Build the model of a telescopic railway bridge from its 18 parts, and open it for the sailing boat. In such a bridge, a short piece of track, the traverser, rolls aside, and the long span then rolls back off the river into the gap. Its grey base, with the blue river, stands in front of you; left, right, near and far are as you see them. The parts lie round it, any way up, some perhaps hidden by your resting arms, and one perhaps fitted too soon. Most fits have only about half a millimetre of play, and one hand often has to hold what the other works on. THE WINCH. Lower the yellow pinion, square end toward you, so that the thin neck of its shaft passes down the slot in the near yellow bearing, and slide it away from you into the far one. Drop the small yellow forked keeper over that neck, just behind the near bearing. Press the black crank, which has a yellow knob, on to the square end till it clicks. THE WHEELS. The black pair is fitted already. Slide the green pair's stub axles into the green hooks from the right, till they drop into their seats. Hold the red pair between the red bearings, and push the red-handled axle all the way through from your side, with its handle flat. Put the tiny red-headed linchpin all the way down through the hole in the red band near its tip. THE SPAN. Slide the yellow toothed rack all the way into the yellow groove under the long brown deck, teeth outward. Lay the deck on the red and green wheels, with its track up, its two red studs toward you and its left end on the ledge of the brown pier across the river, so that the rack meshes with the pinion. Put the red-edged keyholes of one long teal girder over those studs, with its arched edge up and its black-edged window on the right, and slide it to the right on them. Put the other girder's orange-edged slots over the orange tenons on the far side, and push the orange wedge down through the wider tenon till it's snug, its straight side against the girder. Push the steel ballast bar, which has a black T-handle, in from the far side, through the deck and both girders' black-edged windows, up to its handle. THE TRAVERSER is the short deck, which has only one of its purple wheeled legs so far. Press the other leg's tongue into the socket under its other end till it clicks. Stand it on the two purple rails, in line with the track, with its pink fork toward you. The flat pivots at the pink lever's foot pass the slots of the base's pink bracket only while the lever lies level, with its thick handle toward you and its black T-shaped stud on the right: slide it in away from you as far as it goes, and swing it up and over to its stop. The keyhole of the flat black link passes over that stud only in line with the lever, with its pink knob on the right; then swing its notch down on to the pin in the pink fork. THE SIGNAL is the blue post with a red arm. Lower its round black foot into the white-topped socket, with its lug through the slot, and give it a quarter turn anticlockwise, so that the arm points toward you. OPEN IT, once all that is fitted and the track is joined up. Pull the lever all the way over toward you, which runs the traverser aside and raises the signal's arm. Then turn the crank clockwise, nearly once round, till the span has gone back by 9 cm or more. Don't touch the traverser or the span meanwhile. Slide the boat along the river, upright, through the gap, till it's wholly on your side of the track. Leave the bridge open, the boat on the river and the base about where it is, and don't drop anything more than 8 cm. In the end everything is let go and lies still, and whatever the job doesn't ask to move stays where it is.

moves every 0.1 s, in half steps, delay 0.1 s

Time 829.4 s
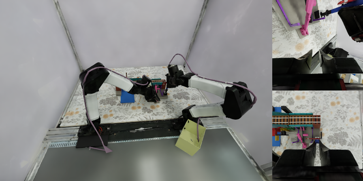C543 R563647423495561579600499507010 L542659395571563532569429485028

R497496503
R499496504
R500496503
hold
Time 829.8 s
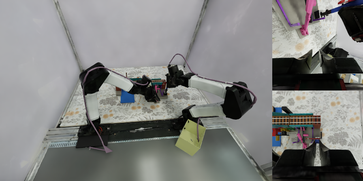C543 R563647423494561579600500507010 L542659395571563532569429485028

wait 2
R500504503
R500510503
R500510503
R502510501
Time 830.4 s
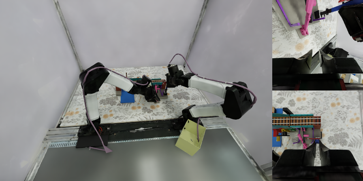C543 R563647423494560580600500507010 L542659395571563532569429485028

R502506501
hold
R501504498
R501504498
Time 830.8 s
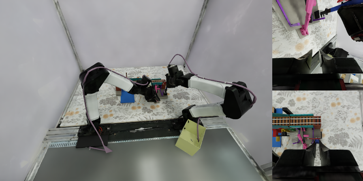C543 R563647424494560580600500507010 L542659395571563532569429485028

R501506498
R501504498
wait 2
R502506501
R501512498
R500510500
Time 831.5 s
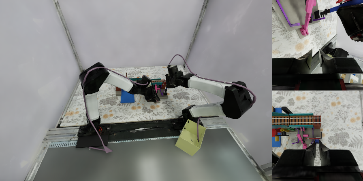C543 R563649423494561579600500507010 L542659395571563532569429485028

R500506500
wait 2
R500506500
R500510500
R500510500
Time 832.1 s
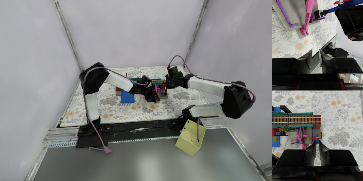C543 R563650423494561579600500507010 L542659395571563532569429485028

R499506502
hold
hold
R500506500
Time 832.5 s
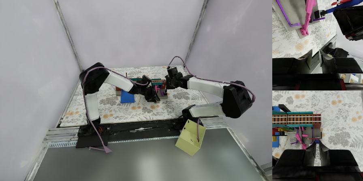C543 R563651423494561579600500507010 L542659395571563532569429485028

R499510502
R500510500
R499506502
hold
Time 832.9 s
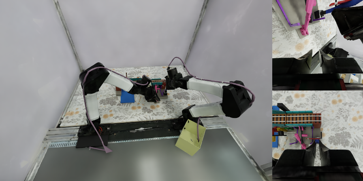C543 R563652423494561579600500507010 L542659395571563532569429485028

hold
R500502500
R500506500
R500506500
hold
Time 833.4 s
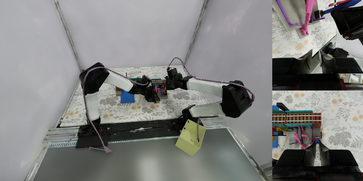C543 R563653423494561579600500507010 L542659395571563532569429485028

hold
hold
hold
hold
R500502500
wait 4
R500502500500496500492
R503500500500490500491
R503500500500478500491
R501500498500466500491
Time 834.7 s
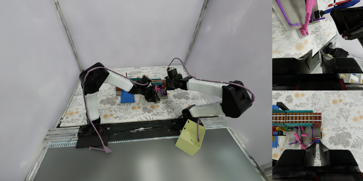C543 R563653423492560579599500510010 L542659395571563532569429486028

R500500497500458500492
R497500497501454498491
R497502497501450496491
R495502496501448496491
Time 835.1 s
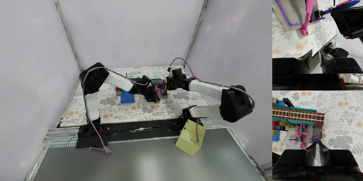C543 R563653423477560577596502527010 L542659395571563532569429486028

R495502496501448496491
R495502496501448496491
R495500496502454494491
R495496496504460495491
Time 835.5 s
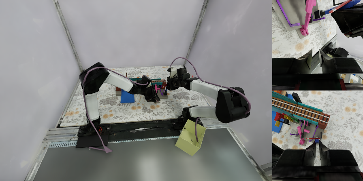C543 R563653423461559571588502547010 L542659395571563532569429486028

R495496496502472494492
R497496497501482496492
R498496499500490497492
R500496500498494499492
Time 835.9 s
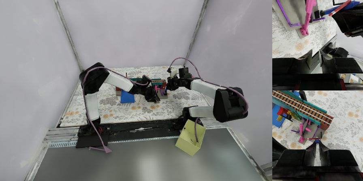C543 R563653423456559568584500555010 L542659395571563532569429486028

R500496500
R500496500
R500496500
R500496500
R500494500498480499491
R501492498498466499492
R500492497497452500492
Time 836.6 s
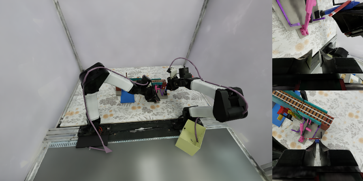C543 R563653423453559566581500558010 L542659395571563532569429486028

R498490496498446499492
R495490493500440497492
R495490490503440497491
R495490490504438498491
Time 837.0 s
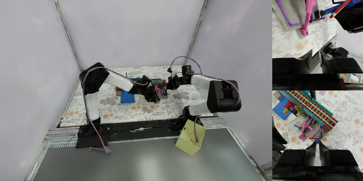C543 R563653423439560551565502576010 L542659395571563532569429486028

R498490490504438498491
R498492490504454498491
R498492490506468500491
R499496489506482500491
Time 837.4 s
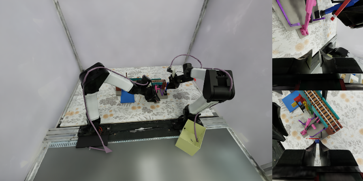C543 R562653423429560537547502588010 L542659395571563532569429486028

R501496493503490500492
R501496493500494500491
R500496494
R501496493
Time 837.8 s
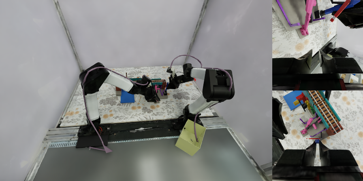C543 R562653423428560536545500589009 L542659395571563532569429486028

R502496494
R502494494497484500492
R501494493497472500492
R501492493496462502492
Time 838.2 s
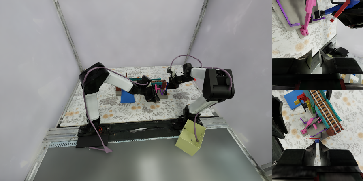C543 R562653423427560532540500592010 L542659395571563532569429486028

R501492490499456502492
R499492489502454501492
R500490487502452501492
R500490487503452503492
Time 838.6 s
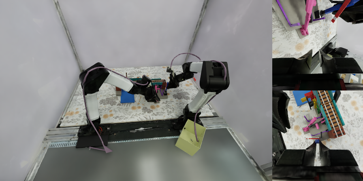C543 R562653423422561515521503598010 L542659395571563532569429486028

R500490487503452503492
R500490487503452503492
R500490487503452503492
R500490487503464503492
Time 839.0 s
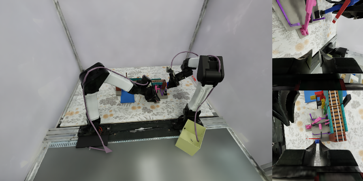C543 R562653423420560498500503600010 L542659395571563532569429486028

R502490489503478503491
R503490490502488501492
R504490493500494500492
R502490494
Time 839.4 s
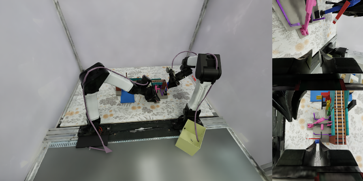C543 R562653423420559492491500600009 L542659395571563532569429486028

R504490495
R503490497
R501492496
R500492494
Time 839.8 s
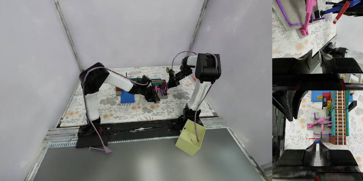C543 R562653423420559491489500599010 L542659395571563532569429486028

R500492494
R501492496
R500498497
R500502497500500500492
R498502499
hold
R498502499500500500517
R500502497500500500517
R501502498500500500516
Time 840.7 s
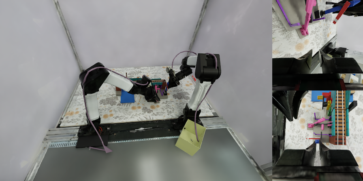C543 R563653423421560491489500599024 L542659395571563532569429486028

hold
hold
R496500499
R496500499
R496500499
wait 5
R503494500 L502498507503496505500
R508490499 L501496514505492510500
R518476500499502502500 L502492528511484520500
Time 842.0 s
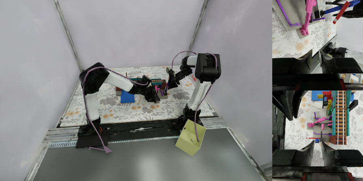C543 R563653423421560491488500599026 L542659395570563532570430486028

R527464502 L506486545516476530500
R532454506499504502500 L506486555521470537500
R532452509 L496496557522466545500
R531458513493508496500 L482506555524464549500
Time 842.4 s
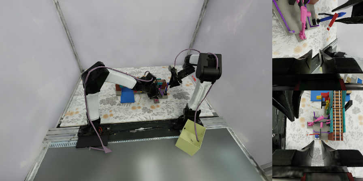C543 R567648424420560494491498600026 L546654401561566544577438487028

R528464519490512494500 L474510554525464553500
R518472537482520493500 L470506553528464553500
R509480548478528492500 L469502552531464553500
R492484562470536495500 L465498549533466554500
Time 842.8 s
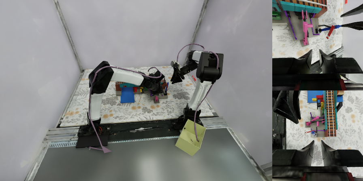C543 R570642429420560499498500600026 L548652407541570559589455492028

R477486570467542501500 L464494548534466553500
R456484579468542507500 L462494547537468553500
R442482582467544514500 L458492546537468553500
R437480583469542518500 L455494543537470553500
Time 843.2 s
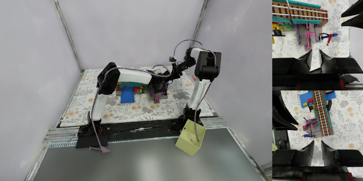C543 R566640437420560503516515598026 L548650412520566573596473497028

R441478578472538521500 L456492539535474548500
R450478570476532519500 L456494533530476544500
R457480563481526516500 L458494530526482538500
R463480555485522514500 L464494527521484531500
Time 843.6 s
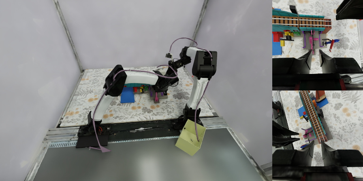C543 R559638445417555508529530591026 L546650416504558581599489503028

R467482548490518512500 L466496524518488526500
R471484543492514512500 L472496521516490524500
R475486542495512509500 L474496518513490522500
R479488537499508507500 L477496515513492519500
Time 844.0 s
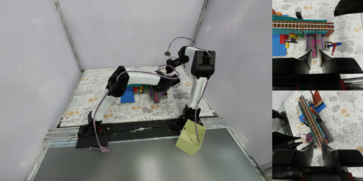C543 R556637448415552511534538586026 L545650418498554584600495506028

R480490536500506506500 L477498517510494516500
R480488533502504507500 L476502519508494515500
R481488534502504507500 L478506523507494514500
R481490531502504507500 L480506520507496514500
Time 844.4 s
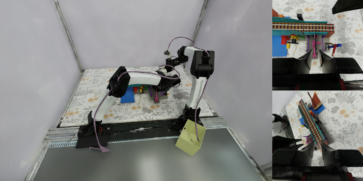C543 R555636450415551511536541584026 L544649419497553585600496507028

R484492528503502505500 L480506520507496514500
R486492525 L482504518507496514500
R488492524506500502500 L482504518508496512500
R489492522506500502500 L482504518508494512500
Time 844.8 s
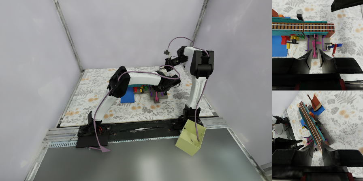C543 R554636451414550512537543583026 L544650419496553585600497506028

R489492522506500502500 L483504517507496511500
R490494518506500502500 L487502512505496507500
R494498513 L492496506
R498500506 L496494502
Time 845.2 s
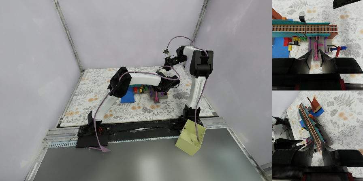C543 R553635453414549513536542583026 L542651422492550586600502508028

L500496497
L500496497
hold
L501498496
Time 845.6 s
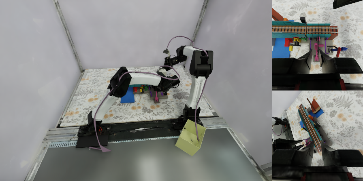C543 R553635454414549513536541584026 L542651422492550586600502509028

L500498497
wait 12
R496506502494500500500
R490510505490500502500
R471520515480500504494 L501496498
R457528526471500509494 L501496498
R440532536464502511487 L501496498
R435536539459504515491 L501496498
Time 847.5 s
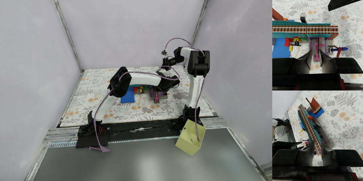C543 R547641457412548507534551579018 L542651422492550586600502509028

R451524529465506513494
R450522531465506513495
R447520537465506513495
R452514541472506511500
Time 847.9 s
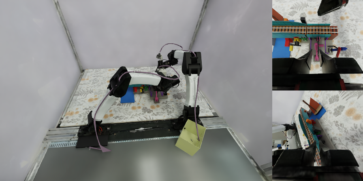C543 R539647461410544500533567567006 L542650422492550586600502508028

R443524533464504511500
R444526523462504510500
R452516522468504510500
R455514509467504508500
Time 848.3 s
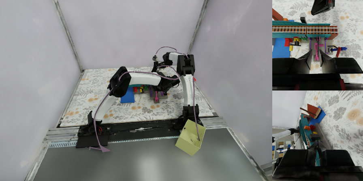C543 R531653466408540494530578555005 L542650422492550586600502508028

R462508504468504507500
R466504503471504506500
R472500502476502506500
R481502494480502504500
